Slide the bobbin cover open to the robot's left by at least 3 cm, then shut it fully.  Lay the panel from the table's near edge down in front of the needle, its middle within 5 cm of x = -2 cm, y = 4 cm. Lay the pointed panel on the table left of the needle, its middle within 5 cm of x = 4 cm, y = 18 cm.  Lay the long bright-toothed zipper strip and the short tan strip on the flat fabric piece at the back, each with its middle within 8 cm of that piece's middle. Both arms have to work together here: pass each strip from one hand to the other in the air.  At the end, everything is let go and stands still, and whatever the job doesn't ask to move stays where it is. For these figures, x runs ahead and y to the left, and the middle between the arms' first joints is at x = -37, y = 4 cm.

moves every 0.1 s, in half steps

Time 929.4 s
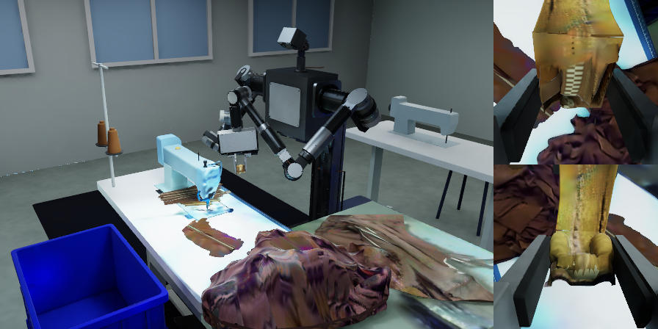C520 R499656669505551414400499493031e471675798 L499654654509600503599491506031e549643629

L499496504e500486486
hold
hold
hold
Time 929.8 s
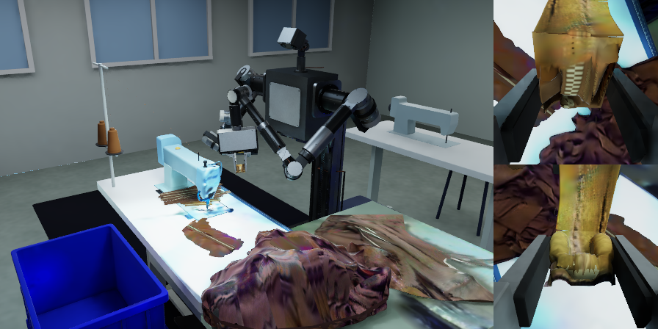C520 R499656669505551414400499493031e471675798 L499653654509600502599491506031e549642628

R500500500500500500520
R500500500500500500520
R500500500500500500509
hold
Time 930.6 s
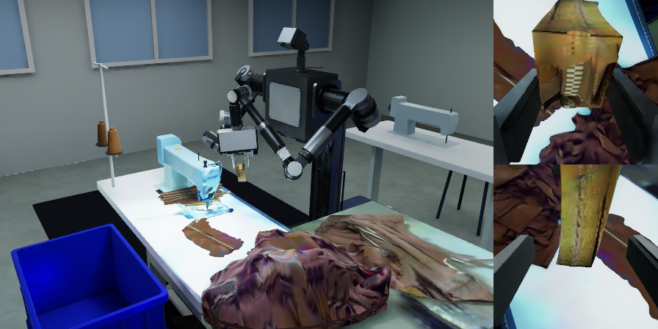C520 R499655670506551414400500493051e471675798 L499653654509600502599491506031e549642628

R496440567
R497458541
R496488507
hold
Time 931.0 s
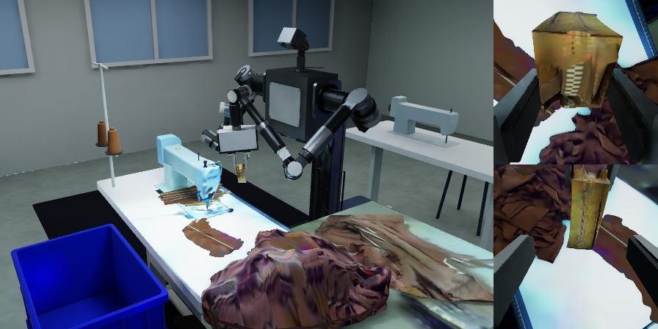C520 R499648677506550414400500493051e469674799 L499653654509600502599491506031e549642628

hold
hold
hold
hold
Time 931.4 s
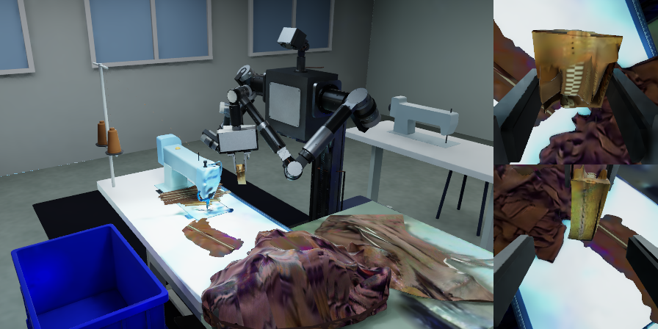C520 R499648677506550414400500493051e469674799 L499653654509600502599491506031e549642628

hold
R493504507503502499500e496498499
R470512526510502499500e481492507
R445520552520500499500e462486518
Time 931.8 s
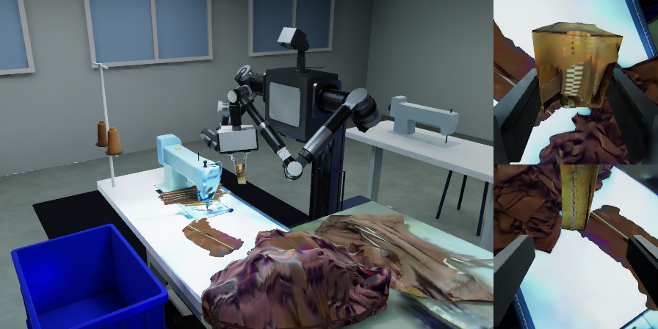C520 R495651682506556417400501493051e466673801 L499653654509600502599491506031e549642628

R422522580529502500500e447478525
R410518606533502501500e437472532
R405510627533500501500e430466542
R406502644535500502500e429462549
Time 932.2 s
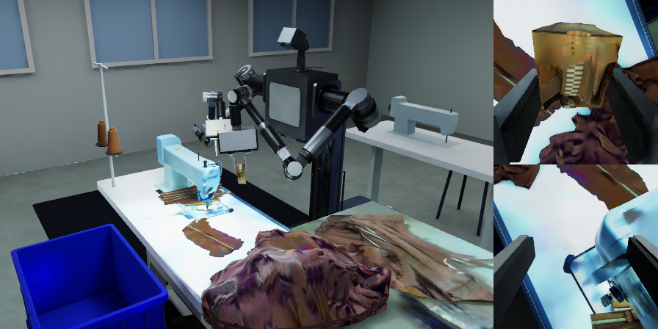C520 R477655707507576435400504494051e453667809 L499653654509600502599491506031e549642628

R412492653535498505500e432458548
R422482652533496505500e437456547
R432476645528496505500e445458545
R444476626524498507500e456464540
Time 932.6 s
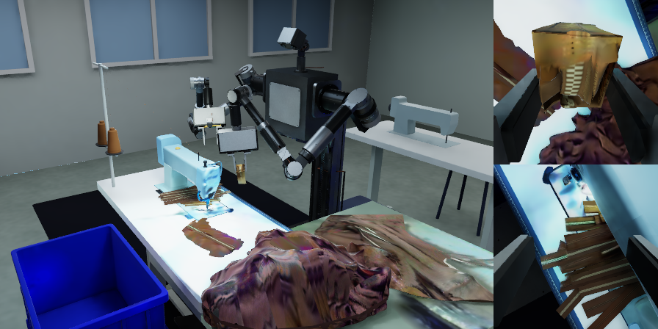C520 R462652740506590456400502491051e441659818 L499653654509600502599491506031e549642628

R460480596517498507500e467470531
R478486555509498504500e481484521
R492494519e493494507
hold
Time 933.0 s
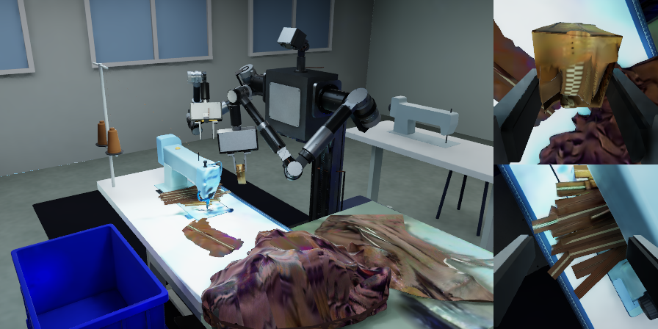C520 R458649751504592462401501490051e437655822 L499653654509600502599491506031e549642628

hold
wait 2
L489504502502496501490e497502505
L463514509505484503490e493504517
L431528516508470506490e486508532
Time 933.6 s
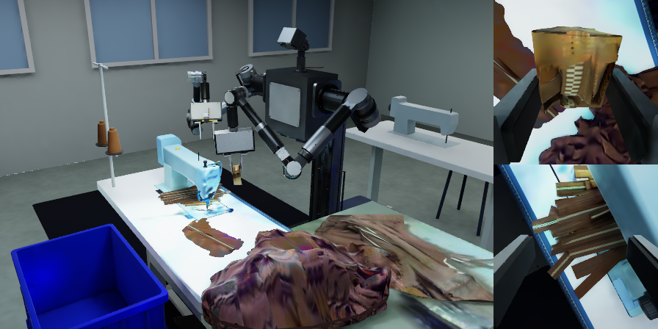C520 R458649751504592462401501490051e437655822 L492656655506600504599493515031e547642630

L406544518510462507490e480510547
L392560517508456506490e475510558
L389572515505452503490e475510565
L397582510503456502490e476508568
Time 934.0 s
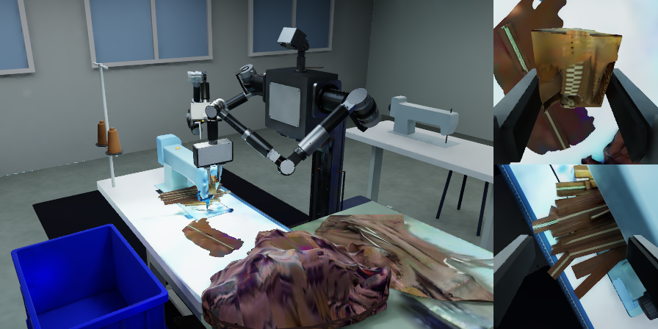C520 R458649751504592462401501490051e437655822 L469669657499600510588497548031e543644642

L411588507499460502490e480508569
L428590507496466499490e484506564
L448580509494476498490e486502553
L467562507494482498490e491502542
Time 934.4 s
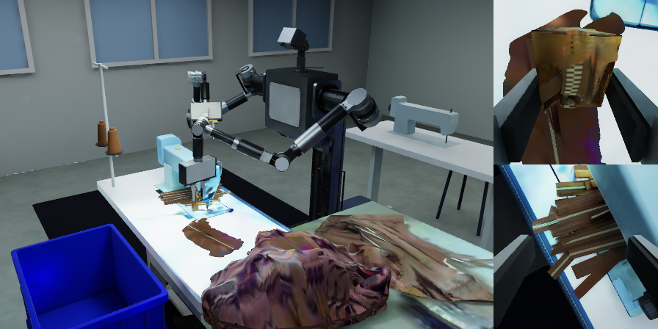C520 R458649751504592462401500490051e437655822 L454687658496600505574499567031e539645654

L483536508498490499490e495502525
L494514506e498500511
hold
hold
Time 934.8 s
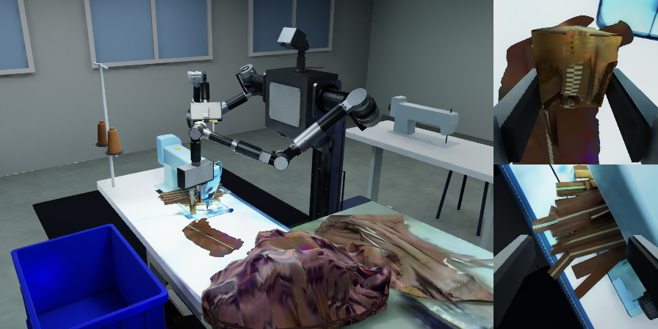C520 R458649751504592462401500490051e437655822 L452690658496600505572499569031e539645657

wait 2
L507506493498500499490
L516510484
L517512482497500498490e514506461
L517514482e514502451
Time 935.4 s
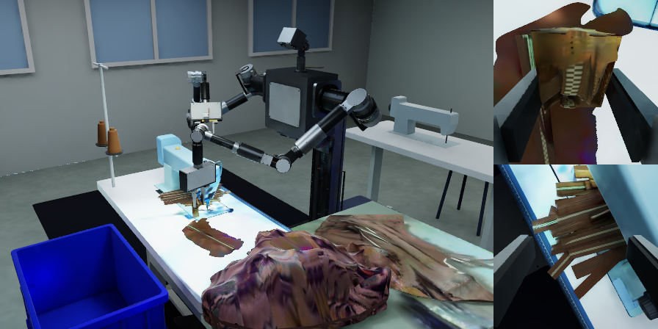C520 R458649751504592462401500490051e437655822 L455693656498600504572499569031e541647653

L518516476495502497490
L517514478
L517512482497500498490
L517514482e512498460
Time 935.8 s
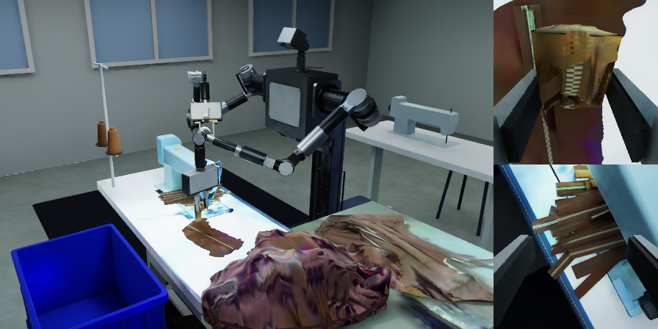C520 R458649751504592462401500490051e437655822 L459696653499600502572499569031e543649649

L516514484498500496490e514496454
L520514475495500497490
L516512480497500498490
L518514481
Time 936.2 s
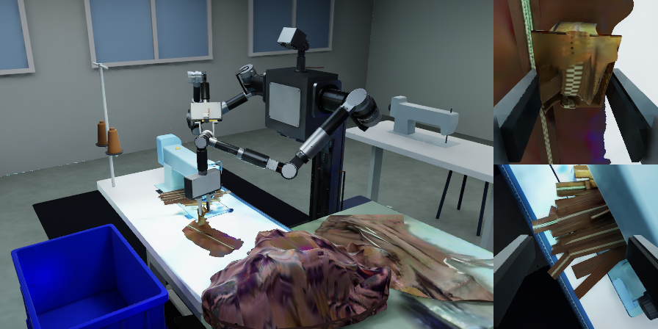C520 R458649751504592462401500490051e437655822 L462698648501600499572500569031e546649642

L518514481497500498490e513500470
L518514481e512498467
L519512479497500498490
L517512482497500498490
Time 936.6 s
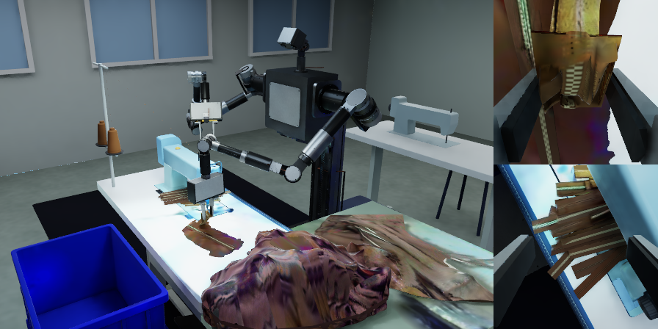C520 R458649751504592462401500490051e437655822 L466701644503600497572500569031e549650637

L517514482498500496490
L518514481498500496490
L518512481497500498490e513500477
L518512481495500497490e511498476
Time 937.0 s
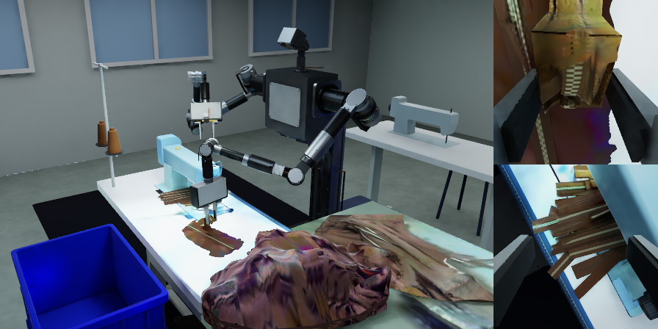C520 R458649751504592462401500490051e437655822 L470704641505600495572499569031e551651634

L517512478
L518512481497500498490
L518512481
L517512482498500496490
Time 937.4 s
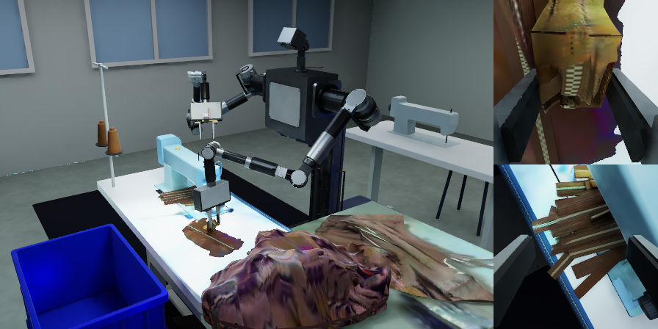C520 R458649751504592462401500490051e437655822 L473706636507600493572500569031e554652632

L518512481496500495490
L518512481495500497490
L518512481
L519510482498500496490
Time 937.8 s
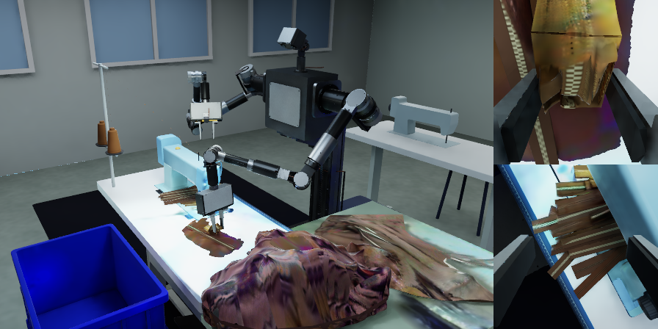C520 R458649751504592462401500490051e437655822 L477708632510599490572500569031e556653630

L519510482496500495490
L518512481495500497490
L518512481495500497490
L517510482
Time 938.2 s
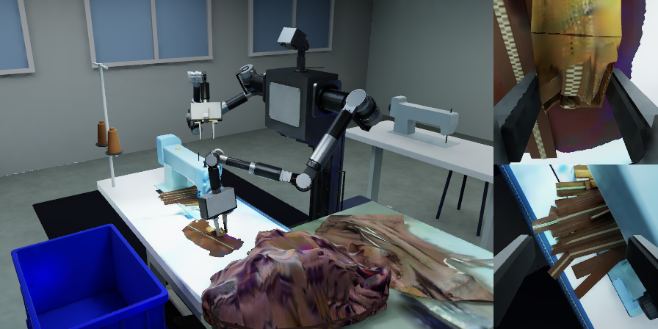C520 R458649751504592462401500490051e437655822 L481711628512598487572500569031e558654628

L509504489499500497516
L502502497498500499516
L500500500500500500507
hold
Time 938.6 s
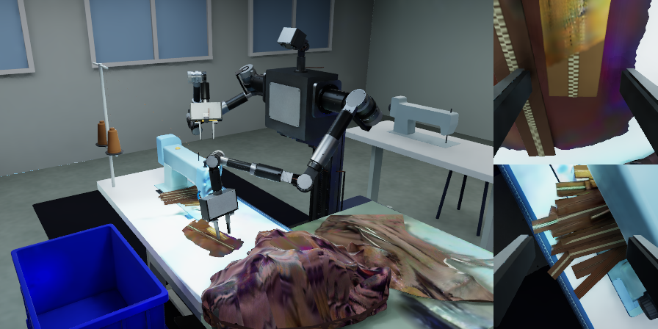C520 R458649751504592462401500490051e437655822 L482712627513598487572500569048e559654627

hold
hold
L499460504
L500420507503500502500
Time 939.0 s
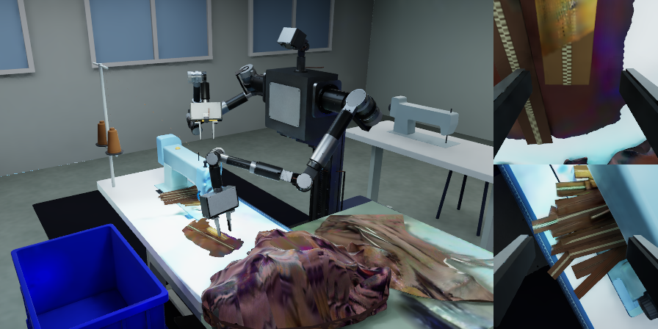C520 R458649751504592462401500490051e437655822 L483706628514598487572499569047e559654627

L498414528511500512500
L503420545515500517500
L503424553518500519479
L505426557521500519479
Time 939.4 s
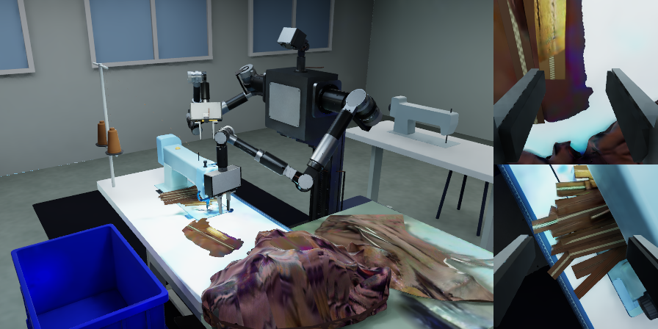C520 R458649751504592462401500490051e436655822 L483688638501600499572500569031e559654627

L507428558511500509494
L506428555
L505426557498502499500
L504426555497502498500
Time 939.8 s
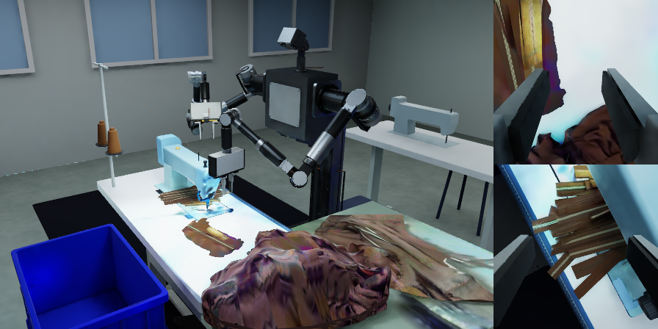C520 R458649751504592462401500490051e436655822 L485673649500600501572499569028e554652632

L499458533
L496490509
L500500500
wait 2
L506504499500496500500e504506501
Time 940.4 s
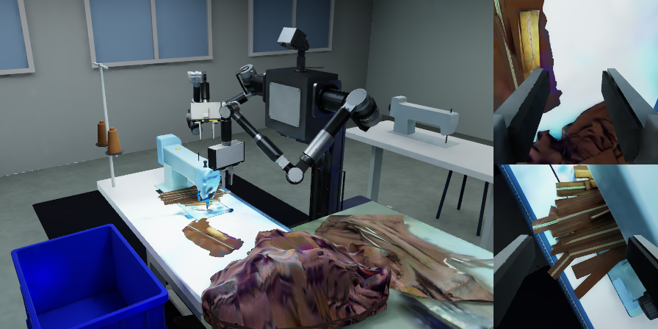C520 R458649751504592462401500490051e436655822 L485669653500600500572500569028e551651634

L519516493502486497500e514518504
L537530488504474493500e524534507
L556544485504462491500e539548510
L574554480503454488500e552558513
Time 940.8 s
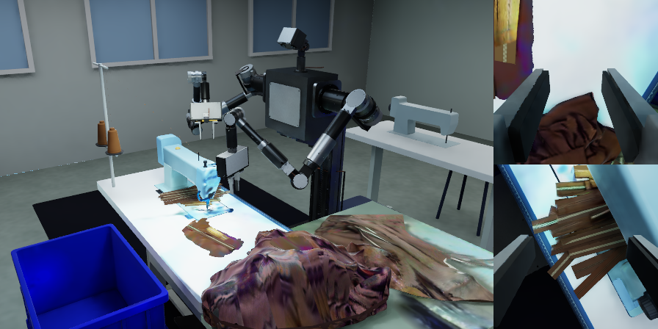C520 R458649751504592462401500490051e436655822 L495676650505600503554495584028e557658636

L587562479504446486500e561566517
L598566479504440483500e569568522
L608566479502440479500e574566526
L613564482498438477500e578562528
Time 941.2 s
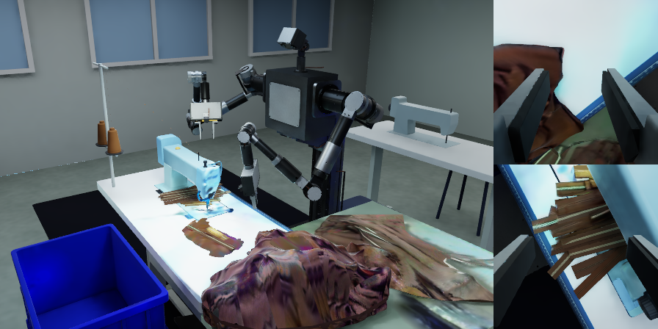C520 R458649751504592462401500490051e436655822 L517689645517598509509490599028e572672641

L615558486496440478500e580556527
L613552489496444478500e578550528
L604542493495450479500e571540526
L587532496495460482500e559530523
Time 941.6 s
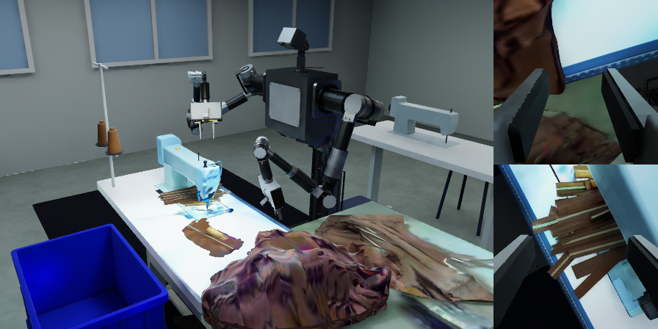C520 R458649751504592462401500490051e436655822 L539699642528595514467496594028e587681646

L566522499496470488500e545522518
L539512500497482493500e527512511
L514506500499494497500e509504504
hold
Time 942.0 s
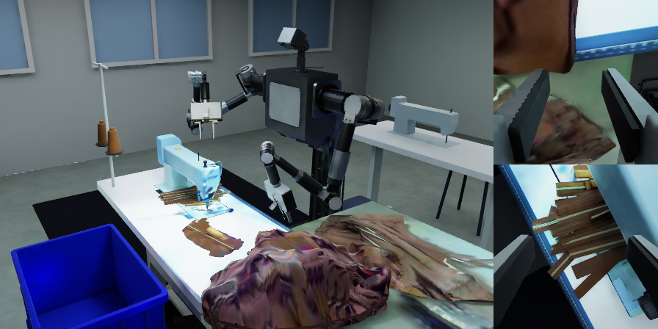C520 R458649751504592462401500490051e436655822 L547702642530594516457499590028e593684648

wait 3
L509516501e517506500
L528548505500504500500e552516501
L534554506e559516501
L521528505e531508501
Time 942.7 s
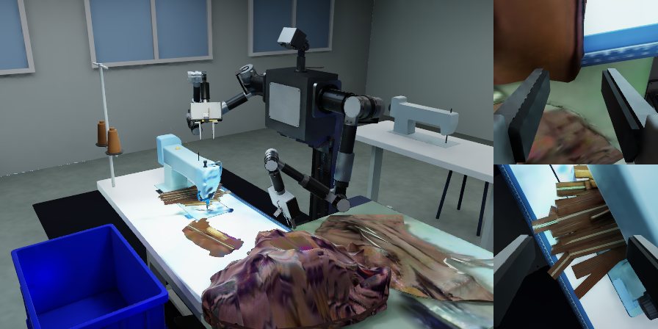C520 R458649751504592462401500490051e436655822 L551710643531594515458499591028e601686648

L506506502
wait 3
L500502500
L500504500
L500504500500502500500
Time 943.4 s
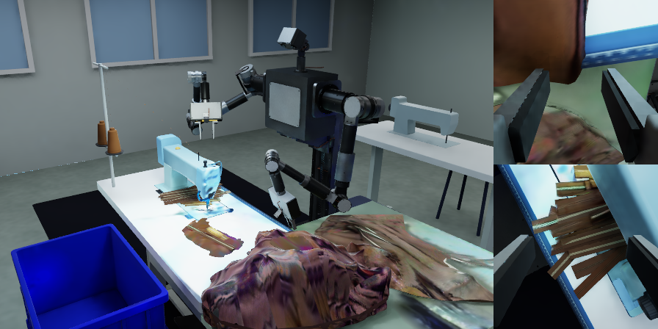C520 R458649751504592462401500490051e436655822 L551710643531594515458499591028e601687648

L500504500
hold
L500504500
L500506500
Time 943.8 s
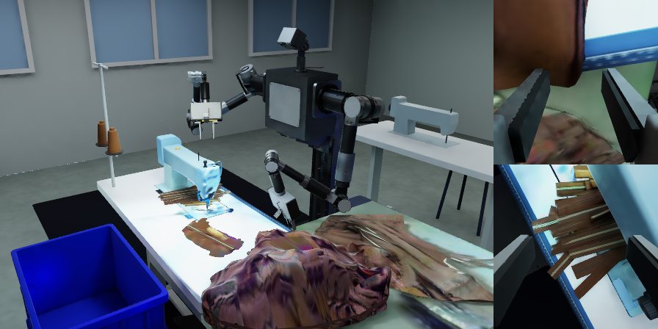C520 R458649751504592462401500490051e436655822 L551711643530594515458499591028e602687648

L500506500
L500504500
L502504501
L502506501
